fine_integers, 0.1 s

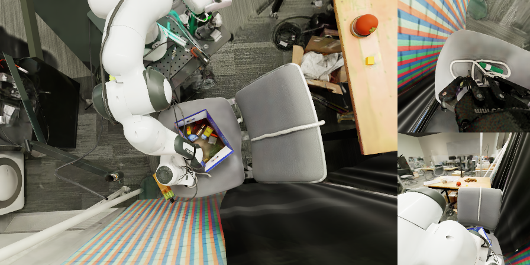R 539 -270 -332, 18 10 -98, -97 17 -16, 26. Camera 508 -150 942, -7 6 -100, 65 76 0
53893,-27046,-33240,-19066,22392,-634,2608

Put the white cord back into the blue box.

54238,-26851,-34627,-19172,22271,-645,2606
